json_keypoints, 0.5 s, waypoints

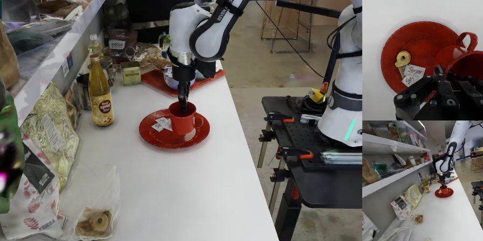R 516 -67 121, -1 0 -100, 11 99 0, 7. Camera 527 891 701, 0 -84 -55, -100 0 0
{"arm": {"points": [517.1, -67.1, 240.6, 514.8, -80.4, 120.6, 517.8, -53.5, 120.6]}}

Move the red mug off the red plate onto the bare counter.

{"arm": {"points": [520.8, 78.8, 224.5, 519.0, 69.2, 104.5, 521.2, 89.1, 104.5]}}
